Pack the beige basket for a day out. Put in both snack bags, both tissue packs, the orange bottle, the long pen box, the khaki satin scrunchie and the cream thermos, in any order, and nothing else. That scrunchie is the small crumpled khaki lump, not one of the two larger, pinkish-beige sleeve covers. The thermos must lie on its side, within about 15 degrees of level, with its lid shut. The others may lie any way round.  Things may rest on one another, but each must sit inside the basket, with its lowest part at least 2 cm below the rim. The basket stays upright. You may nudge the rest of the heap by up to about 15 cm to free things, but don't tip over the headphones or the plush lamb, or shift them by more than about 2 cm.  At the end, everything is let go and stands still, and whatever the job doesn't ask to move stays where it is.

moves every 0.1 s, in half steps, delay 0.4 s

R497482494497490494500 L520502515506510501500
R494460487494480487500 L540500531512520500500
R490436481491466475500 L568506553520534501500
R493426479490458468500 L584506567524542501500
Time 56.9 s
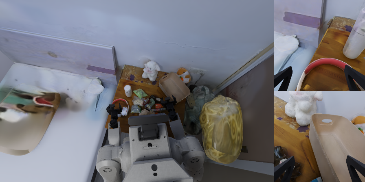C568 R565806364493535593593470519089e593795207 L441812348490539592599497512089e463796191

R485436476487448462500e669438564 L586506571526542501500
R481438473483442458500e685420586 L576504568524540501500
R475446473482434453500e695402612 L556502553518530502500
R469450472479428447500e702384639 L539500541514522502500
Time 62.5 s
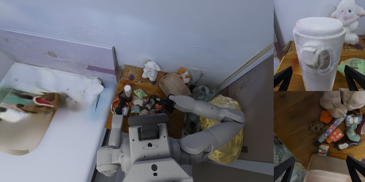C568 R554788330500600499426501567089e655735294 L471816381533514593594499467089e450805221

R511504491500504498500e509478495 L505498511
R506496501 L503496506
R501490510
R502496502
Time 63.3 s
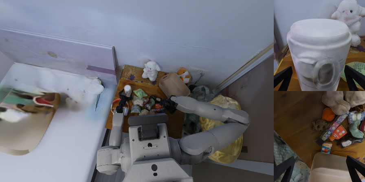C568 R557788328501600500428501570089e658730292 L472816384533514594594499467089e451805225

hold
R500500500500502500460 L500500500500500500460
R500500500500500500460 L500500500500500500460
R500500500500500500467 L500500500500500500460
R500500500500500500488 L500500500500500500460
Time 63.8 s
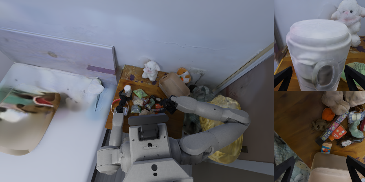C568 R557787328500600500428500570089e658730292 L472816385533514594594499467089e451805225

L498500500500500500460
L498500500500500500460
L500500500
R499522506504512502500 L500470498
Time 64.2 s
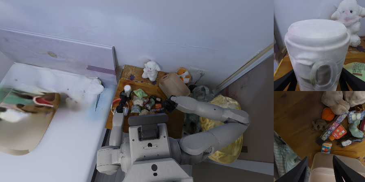C568 R557787328500600500429500570042e658730292 L472816385533514594594499467066e451805225

R501542510507524505500 L502438498
R503572510509538505500 L531400494503508508490
R507594509509548505500 L560368491510516513490
R506606513511554505500 L598372488513528524490
R507610511513556506500 L621390485513534528490
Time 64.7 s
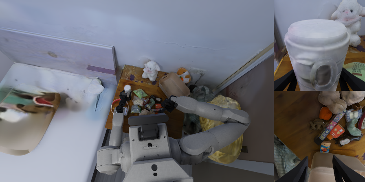C568 R556789330499600503432496573042e658731291 L472816384532516593595499467066e451805225

R501604508511552507500 L631414484514540536490
R499600504509550507500 L629422488513544538490
R499588508509546507500e437690349 L609434496513542538490
R503580504509542505500e438680351 L566448504513528526490
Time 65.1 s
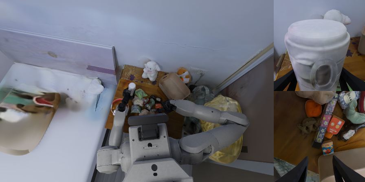C568 R558807336497598518465482592042e658737286 L490796381544521587587514453066e446805230

R510594497507548507500e423694327 L557454509513524524490
R517590494505546505500e423682327 L546466506511518522490
R521582493503544504500e425670329 L567476496509528523490
R525574491502540502500e427656333 L550474502510522519490
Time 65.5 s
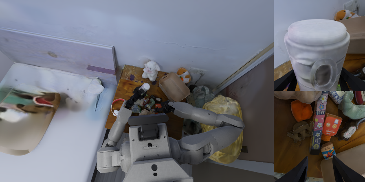C568 R556812338497597522474478594042e656746282 L514787378562529573565533432066e437804243

R530570486500538502500e428644338 L551474511509524523490
R533564482498534502500e431630344 L541474513509520521490
R533558480498530500500e432618352 L555476511511524524490
R533552478496526499500e435606363 L551478511510522519490
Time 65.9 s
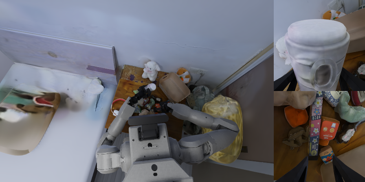C568 R554815339496597524479475595042e652755277 L525785377568536565549543425066e433802254

R531546478496522499500e438592373 L557482511509524521490
R527540477494518499500e442580388 L549480512510520519490
R521534476494514499500e448566405 L560480520513522524490
R513528477494508499500e455552426 L560482518513522522490
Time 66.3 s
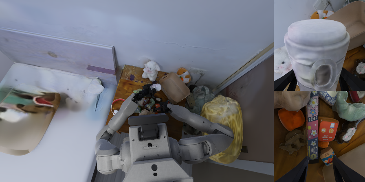C568 R554818340497596526486473595042e647766268 L535785377571545555529552420066e430797269

R503522478494504501500e464536447 L570484523515524524490
R496514483 L562482520514520520490
R497508492 L571486529515520524490
R502504496e480516479 L563488526515516522490
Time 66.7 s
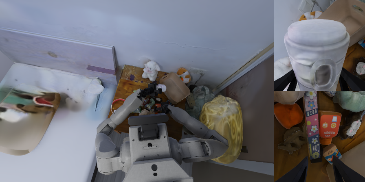C568 R557821339499596527493473596042e641776256 L545786378570555546507558419066e432792283

R502504498e475522475 L579494530517520526490
R497506496 L565492524514518520490
R491508489 L584494535519522527490
R504500501 L564492532516516520490
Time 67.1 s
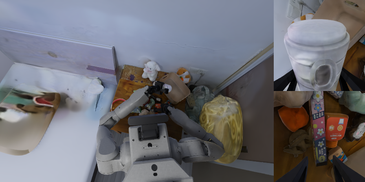C568 R557823337499597525494475597042e636780250 L557788380565564540485563423066e438785297

R507496505e476518479 L593504544520520531490
Re471522474 L613510549523526539490
R495504495 L634520555528532548490e650402576
R493504491 L623508546523528539490e638410558
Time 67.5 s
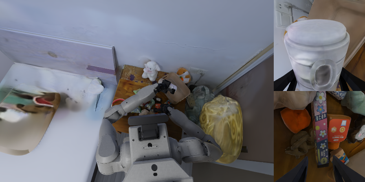C568 R556824336498597524494476597042e633783247 L570792385558573537464564432066e448777309

R506498503 L606496542522526533490e624420542
R507496507e485510490 L567486529516516520490e580446524
R502498502e485510488 L534480514507506507490
L509484505
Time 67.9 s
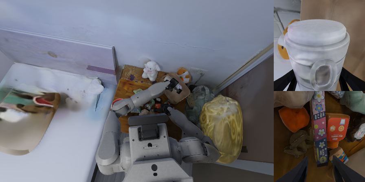C568 R556824336498597524494476597042e630785245 L586800391545581538441559445066e465767319

R496502498 L497496508
L497496506
L499494504
L502492502
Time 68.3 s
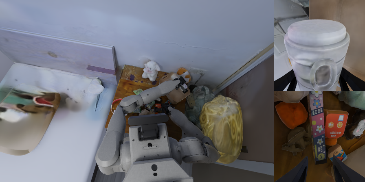C568 R557824337499597525494475597042e630785244 L598798394539583540430555455066e479758324

L504492501
L504492501
L502496500
hold
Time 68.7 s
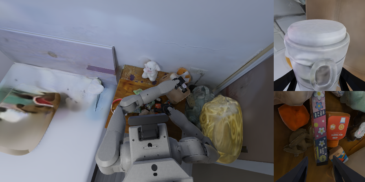C568 R557824337499597524494476597042e629786244 L596799396538583540430554454066e478758324

hold
R501518504 L505528507
R501536510500498500500 L511558509500498500490
R499530506 L508552503
R498522502 L501564492
R496520503e479514487 L499574490
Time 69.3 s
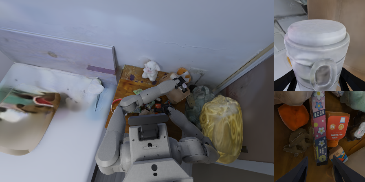C568 R557824337499597524494476597042e629786243 L597799396539583541430555455066e479758324

R495524505e474516485 L501580494
R494524501 L499582494
R496514501 L499576494
R499508504 L501562494
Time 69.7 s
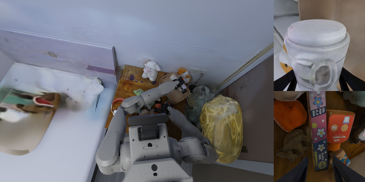C568 R558829339499597524493476597042e627787242 L598808397539582541431556455066e482760321

R499506504 L505536493
L505530493e506500499
Re491506493 L503530494e504498499
Re489506493 L498530498
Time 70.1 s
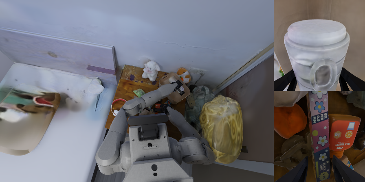C568 R557833339498597524493476597042e623789240 L597823398539583541431555454066e484764318

L498524500
L501522496
L503518492
L503518492
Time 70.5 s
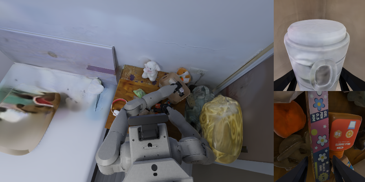C568 R557834340499597524493476597042e623790240 L598827397539583541430555454066e486764317

L501520494
L501522496
L501520494
L501514494
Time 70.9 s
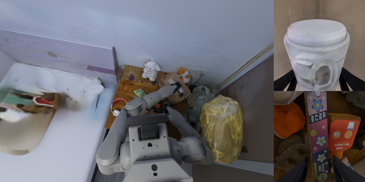C568 R557834340499597524493476597042e622790240 L597830397539583541431555454066e487765316

L503508494
L501506494
L501508494
L501506496
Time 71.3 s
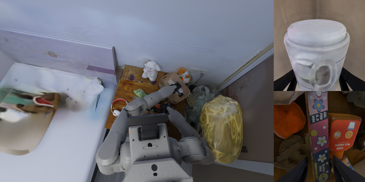C568 R557834339499597524493476597042e622790240 L597832397539583541431555454066e488765316

L501504496
hold
hold
hold
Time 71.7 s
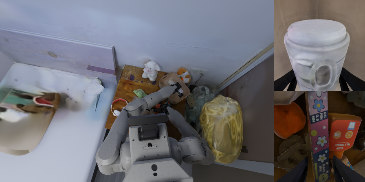C568 R557834339499597524493476597042e622790240 L597833397539583541430555454066e488765316

R500500500500500500494 L500500500500500500515
R500500500500500500494 L500500500500500500515
R500500498500500500489 L500500500500500500514
R500500498500500500489
R500500500500500500489 L496504499
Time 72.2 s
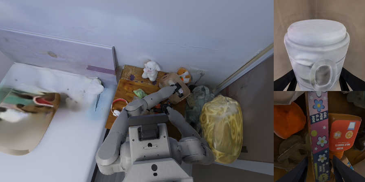C568 R557834339499597524493476597041e622790240 L598833397539583541430555454066e488765315

R500500502500500500489 L496502501
R500498502500500500489 L496502501
R500498502502500500489 L496502501
R500500500500500500494 L498502502
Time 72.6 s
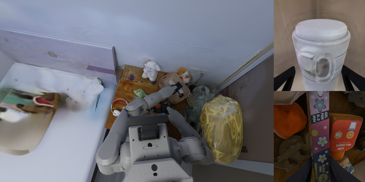C568 R557834339499597524493476597025e622790239 L598833397539582541430556455079e488765315

R502500500500500500494
R502500502500500500494 L489476489
R500498500500500500505 L479450477
L480406483
